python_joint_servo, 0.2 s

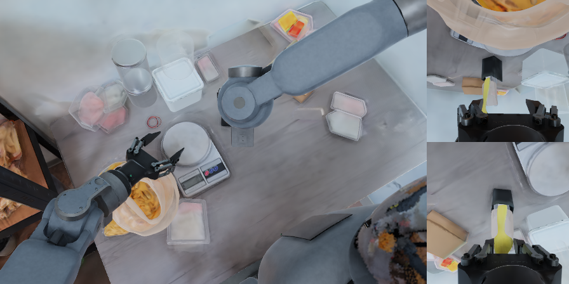R joints 64 71 -93 114 1 -28 -70, 469 -91 218, 47 -26 -85, 47 88 -1, 33. L joints 116 17 -61 -116 106 3 -23, 440 110 204, 37 -80 -47, 91 42 0, 74. Camera 127 163 951, 32 -18 -93, -49 -87 0
right.servo_j([1.124, 1.244, -1.629, 1.993, 0.022, -0.496, -1.227])
right.gripper.move(0.033)
left.servo_j([2.022, 0.288, -1.057, -2.022, 1.842, 0.047, -0.394])
left.gripper.move(0.074)

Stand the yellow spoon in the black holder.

right.servo_j([1.119, 1.239, -1.649, 1.981, 0.014, -0.487, -1.210])
right.gripper.move(0.018)
left.gripper.move(0.075)
